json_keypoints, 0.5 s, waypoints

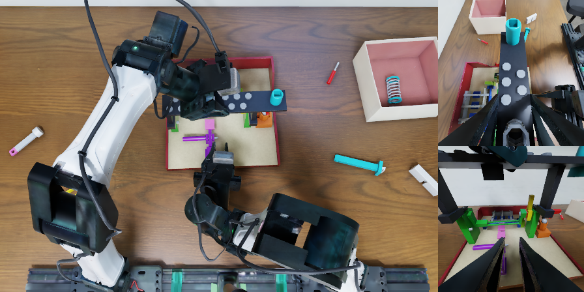R 290 21 104, 99 -9 -11, -9 -100 1, 24. L 356 16 208, 3 -70 -71, -100 -4 1, 46. Camera 24 27 900, 32 0 -95, 0 -100 0
{"right": {"points": [171.5, 30.8, 116.9, 292.2, 42.3, 103.8, 288.5, -1.2, 104.1]}, "left": {"points": [352.8, 99.7, 294.2, 322.9, 14.3, 208.7, 388.8, 17.1, 208.3]}}

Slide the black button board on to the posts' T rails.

{"right": {"points": [171.2, 31.0, 117.0, 292.0, 42.6, 103.9, 288.3, -1.0, 104.3]}, "left": {"points": [356.4, 100.9, 292.0, 347.9, 17.0, 206.0, 369.1, 18.0, 205.6]}}
